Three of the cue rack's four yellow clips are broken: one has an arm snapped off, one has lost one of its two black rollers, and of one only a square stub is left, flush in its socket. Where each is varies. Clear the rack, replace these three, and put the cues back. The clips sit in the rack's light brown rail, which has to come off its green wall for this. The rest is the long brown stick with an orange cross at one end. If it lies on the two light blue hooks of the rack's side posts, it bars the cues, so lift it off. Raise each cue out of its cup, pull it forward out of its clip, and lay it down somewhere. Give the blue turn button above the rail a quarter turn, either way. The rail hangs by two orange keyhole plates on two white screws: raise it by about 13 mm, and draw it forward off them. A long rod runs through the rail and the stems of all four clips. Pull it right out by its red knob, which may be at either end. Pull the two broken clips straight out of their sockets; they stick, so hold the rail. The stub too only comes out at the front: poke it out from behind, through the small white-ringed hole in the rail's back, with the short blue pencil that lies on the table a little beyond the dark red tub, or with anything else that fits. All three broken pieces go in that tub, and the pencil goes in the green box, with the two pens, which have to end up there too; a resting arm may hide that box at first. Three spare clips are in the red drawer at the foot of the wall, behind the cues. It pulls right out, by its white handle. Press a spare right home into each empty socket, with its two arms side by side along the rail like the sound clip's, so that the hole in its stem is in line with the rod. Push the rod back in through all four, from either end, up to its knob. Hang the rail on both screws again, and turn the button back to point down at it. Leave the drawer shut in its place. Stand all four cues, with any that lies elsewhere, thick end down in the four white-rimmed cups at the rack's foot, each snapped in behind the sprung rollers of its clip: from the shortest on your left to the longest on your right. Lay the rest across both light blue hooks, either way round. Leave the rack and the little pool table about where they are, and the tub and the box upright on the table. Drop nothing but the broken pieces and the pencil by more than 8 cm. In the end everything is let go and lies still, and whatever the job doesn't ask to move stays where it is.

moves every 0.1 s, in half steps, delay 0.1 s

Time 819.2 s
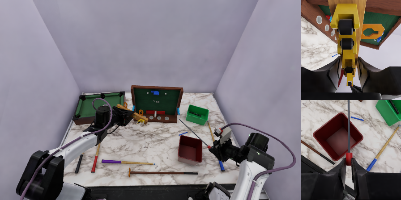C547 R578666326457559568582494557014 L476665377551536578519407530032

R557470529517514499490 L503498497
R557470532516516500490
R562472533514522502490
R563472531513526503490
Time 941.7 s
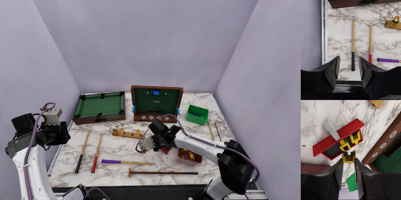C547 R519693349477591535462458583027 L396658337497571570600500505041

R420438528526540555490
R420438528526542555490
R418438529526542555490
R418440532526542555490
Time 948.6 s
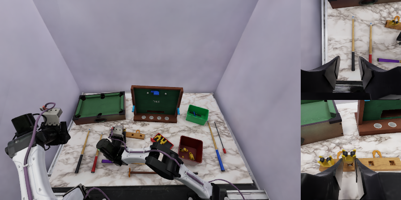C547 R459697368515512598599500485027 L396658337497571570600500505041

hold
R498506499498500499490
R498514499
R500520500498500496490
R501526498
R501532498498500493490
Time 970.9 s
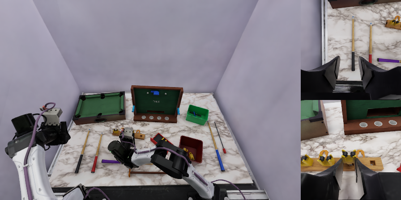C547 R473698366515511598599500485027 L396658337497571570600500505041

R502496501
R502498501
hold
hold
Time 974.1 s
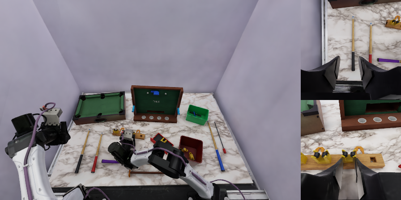C547 R474703366518511598598497482027 L396658337497571570600500505041

R503516497495496493516
R500516497494494495500
R497516497495494496500
R497514497495494496500
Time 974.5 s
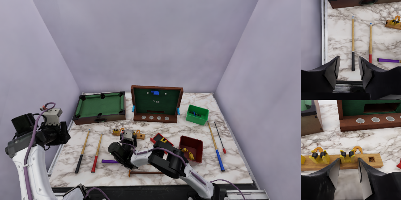C547 R474703366519510598598497481042 L396658337497571570600500505041

R497514497495494496500
R498514499495494496500
R497514497495494496500
R495488488497494497500
R493464478497492500500
R494440471496492502500
R493416462497492503500
R490406460496494510500
R489396467496498523500
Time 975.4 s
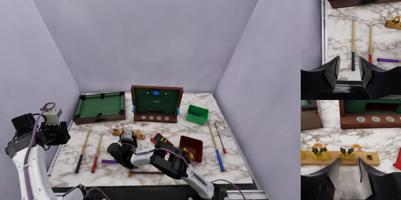C547 R474703363516514598598490485043 L396658337497571570600500505041

R495398482492504533500
R498400496487508542500
R502406501482510548500
R510414501479510548500
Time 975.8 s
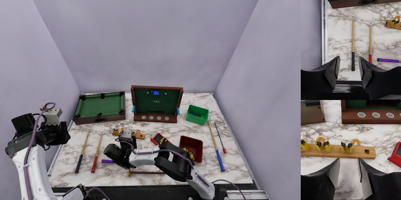C547 R474699358514525596599492488043 L396658337497571570600500505041

R520422502476512551500
R524422506476514551500
R526422507475516553500
R527422505474516554500
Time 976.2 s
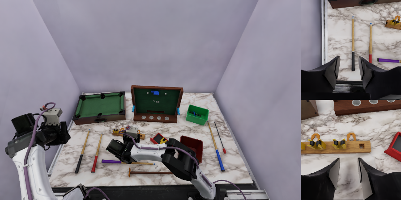C547 R479699357515543589599501483043 L396658337497571570600500505041

R529424504472516553500
R533426502471516551500
R541434499471518549500
R548446497469518545500
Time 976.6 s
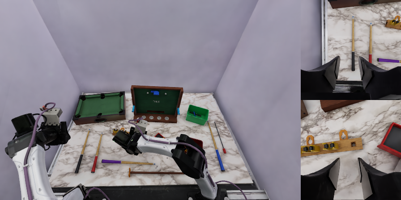C547 R485697356513562577595513473043 L396658337497571570600500505041

R551452494467518540500
R551454494469516539500
R550452491470516537500
R549452490470516537500
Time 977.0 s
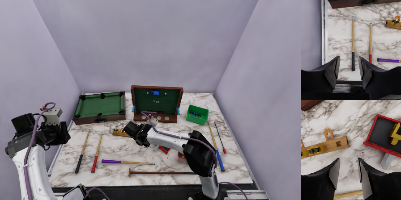C547 R495697355511579560590517460043 L396658337497571570600500505041

R546452487468516536500
R543454484464516535500
R541458480462516534500
R541460477461516529500
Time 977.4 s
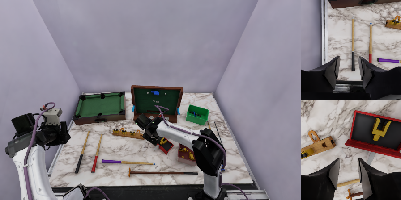C547 R505697352507592539584516448043 L396658337497571570600500505041

R535458478461516529500
R531454480462516528500
R524452481463516526500
R516450488463516526500
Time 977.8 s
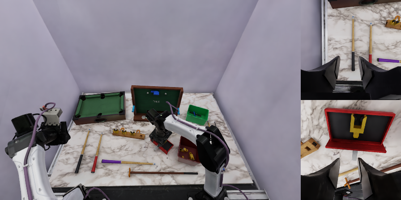C547 R513698347502599513576507436043 L396658337497571570600500505041

R508458497465516525500
R506470500463516521500
R504486522481510515500
R501492538498504511500
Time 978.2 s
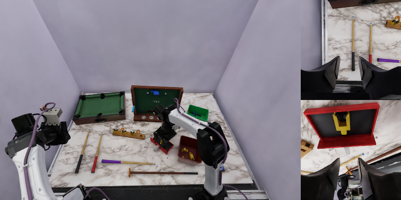C547 R517697345494599490568496427043 L396658337497571570600500505041

R497488546513500509500
R498488551522496509500
R498488554525496508500
R498492560526496510500
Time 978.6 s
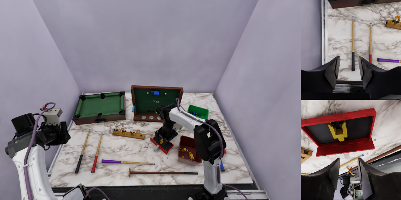C547 R519699346493599484566493426043 L396658337497571570600500505041

R498494554525496508500
R500496548522496506500
R503496540519498503500
R505498534517498502500
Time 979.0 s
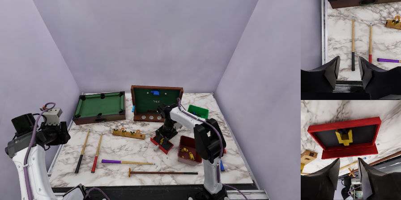C547 R519701350492599487566496425043 L396658337497571570600500505041

R506498532516500500500
R508498531516500500500
R507498528514498502500
R506496527516498500500
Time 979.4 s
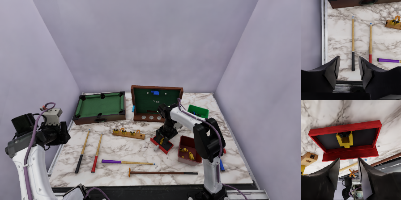C547 R520702350492599486566495425043 L396658337497571570600500505041

R503492527516498500500
R502490525517498502500
R502490525517498502500
R500490527517498502500
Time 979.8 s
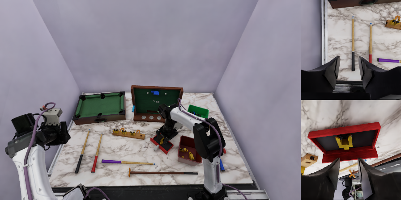C547 R520703350492599486566495425043 L396658337497571570600500505041

R502488525516498500500
R503486521513498501500
R502486515510498501500
R502484510507500501500
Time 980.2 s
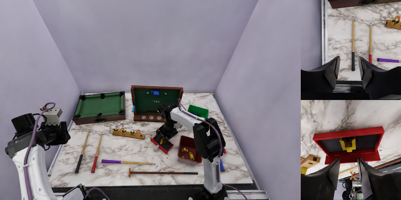C547 R520703353492599490566498425043 L396658337497571570600500505041

R500484506506500502500
R497486503
R499490502
hold
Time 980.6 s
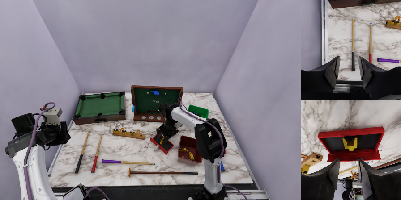C547 R520701354491599493566501425043 L396658337497571570600500505041

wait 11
R502514510502498501500
R505524518506496502500
R506526521506494502500
R508534518504496501500
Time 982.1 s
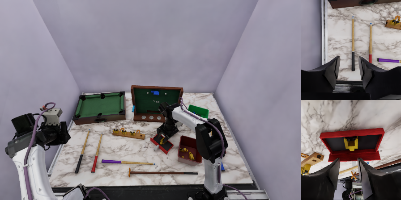C547 R521701355490599495567503426043 L396658337497571570600500505041

R511538509
R511542502
R511538499
R511536496496500499500
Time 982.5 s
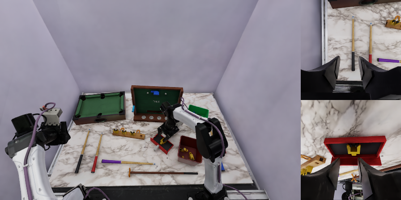C547 R522703357489599497567505426043 L396658337497571570600500505041

R510536495494502498500
R511538491493502496500
R509538489490502496500
R506532490493502496500
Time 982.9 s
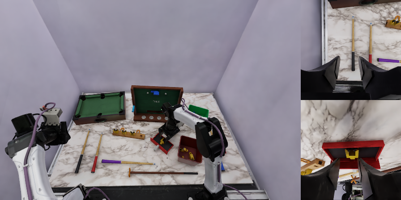C547 R524705357490599496567504426043 L396658337497571570600500505041

R505526491494500498500
R502522491
R502520491
R502520491
R502520491
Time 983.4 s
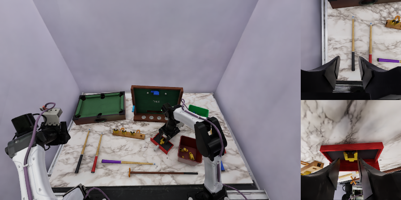C547 R524707357490599495567502426043 L396658337497571570600500505041

R502518494
R500514497
R500508500
hold
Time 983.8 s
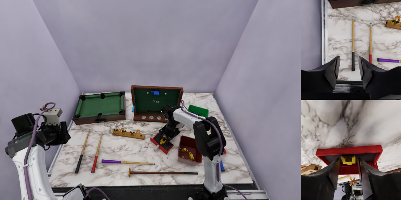C547 R525709356491599493567500426043 L396658337497571570600500505041

hold
hold
hold
R500498500500500500460
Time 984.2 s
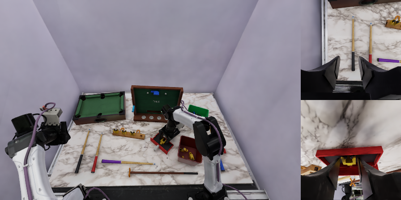C547 R525709356491599493567501426043 L396658337497571570600500505041

R500498500500502500460
R500498500500500500469
R500498500500500500473
R500498500500502500473
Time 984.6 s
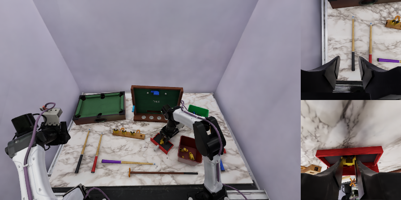C547 R525709356491599493567501426027 L396658337497571570600500505041

R500498500500502500473
R500482484496502499490
R501468469491504495490
R503450463490502496490
R503434460491502495490
R503420476501500498490
R498412490513498501490
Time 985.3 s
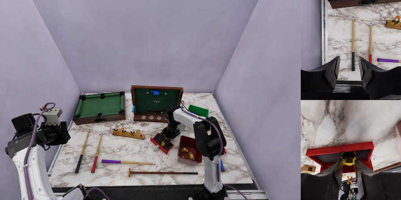C547 R527707352494599486566494425027 L396658337497571570600500505041

R486422522531496504490
R479436545546494503490
R477448554554492499490
R479458554558490498490
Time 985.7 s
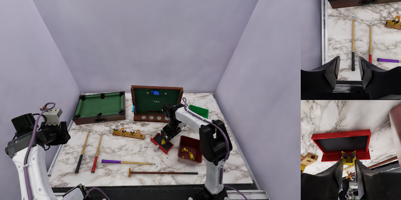C547 R525699353493600496568502427027 L396658337497571570600500505041

R482460548559490493490
R482456545562490490490
R478450547563490489490
R473448546564490487490
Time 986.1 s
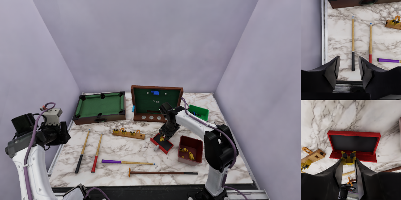C547 R523696356495598517572516433027 L396658337497571570600500505041

R472446544563490486490
R469444545564490485490
R465442546564490482490
R465438546564490482490
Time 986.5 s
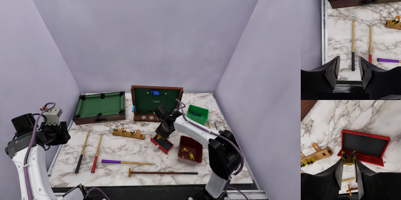C547 R518692358499592540578525443027 L396658337497571570600500505041

R463436548564492482490
R462434546565494480490
R462432546564494479490
R459430544564496479490
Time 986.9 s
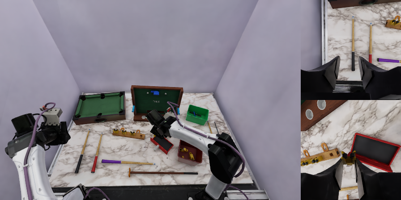C547 R512688361503580559585529457027 L396658337497571570600500505041

R459434541562498478490
R460438539564500476490
R461444538563502473490
R463452536562504469490
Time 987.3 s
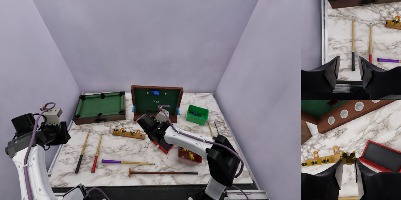C547 R504682364505563577590530470027 L396658337497571570600500505041

R464456532560506468490
R463454526560508468490
R467454519559510469490
R468452515558512471490
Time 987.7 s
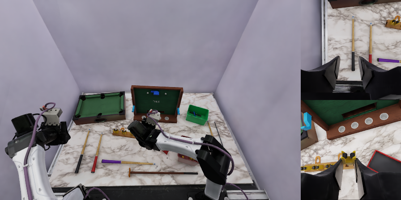C547 R497680366510543590596521479027 L396658337497571570600500505041

R472454510555514474490
R476456506551516475490
R479466500544514480490
R480474496536512484490
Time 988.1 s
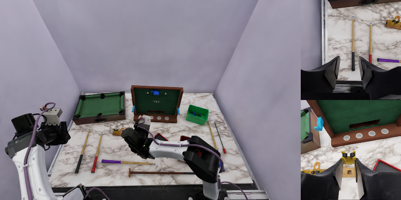C547 R492679367514520597598509483027 L396658337497571570600500505041

R481500491525508490490
R480524490514504496490
R482544487506502502490
R486552488500500506490
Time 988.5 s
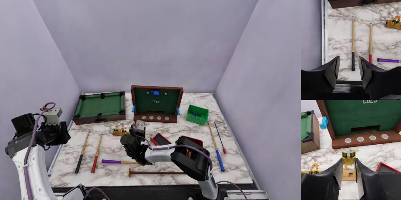C547 R488682367516510598599502484027 L396658337497571570600500505041

R491540489501502508490
R492534491502502510490
R490530494504502511490
R491524492505500510490
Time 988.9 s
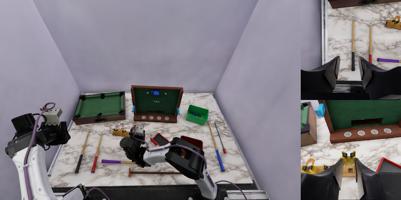C547 R488690366516511598599500484027 L396658337497571570600500505041

R491524492503500508490
R492516491505500507490
R491512492503500505490
R491512492
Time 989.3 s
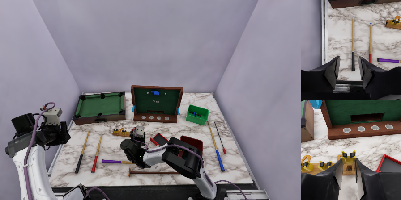C547 R488694366516512598599499484027 L396658337497571570600500505041

R494514492502500504490
R494516492502500501490
R494514492
R494510492
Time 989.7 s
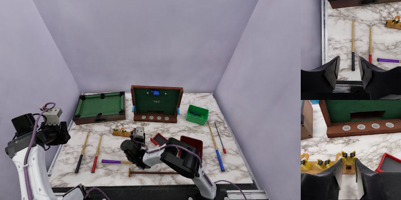C547 R488697365516512598599498484027 L396658337497571570600500505041

R492504493503500505490
R492498493503500505490
R491496495505500507490
R491496495505500507490
R491496495505500507490
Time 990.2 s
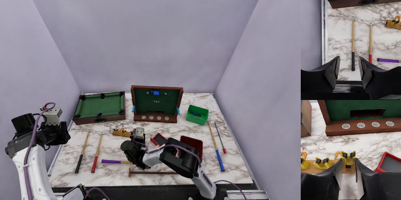C547 R488698365516512598599498484027 L396658337497571570600500505041

R492498493
R497498495
hold
R506498500
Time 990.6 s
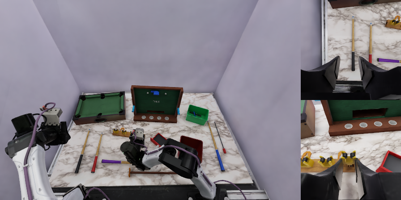C547 R487698365514511598599501486027 L396658337497571570600500505041

R506500500
R504500501
R504500501
hold
